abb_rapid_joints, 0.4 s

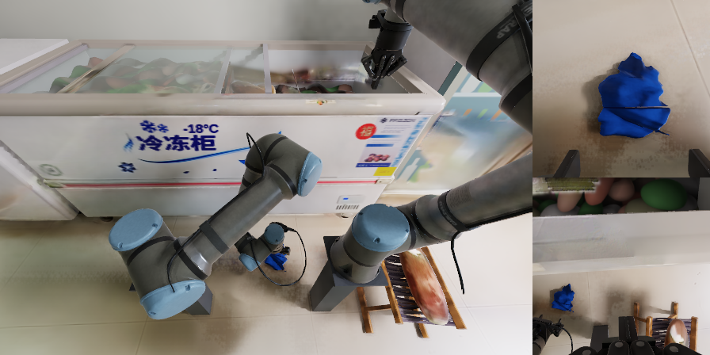R joints -79 -74 -96 -96 86 13, 410 -373 935, 11 -7 -99, -3 -100 7, 0. L joints -139 -168 -126 34 97 -31, 186 -70 201, 23 -7 -97, -31 -95 0, 88. Camera -263 -4 1220, 68 -2 -73, -2 -100 1
T_ROB_R: MoveAbsJ [-78.5,-73.7,-95.8,-96.4,86.0,12.8], vmax, fine, tool0;
T_ROB_R: g_MoveTo 0.2;
T_ROB_L: MoveAbsJ [-139.3,-168.1,-126.2,34.5,97.4,-31.0], vmax, fine, tool0;
T_ROB_L: g_MoveTo 87.5;

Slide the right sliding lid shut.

T_ROB_R: MoveAbsJ [-63.3,-81.3,-90.4,-94.5,83.0,27.0], vmax, fine, tool0;
T_ROB_R: g_MoveTo 0.5;
T_ROB_L: g_MoveTo 87.6;
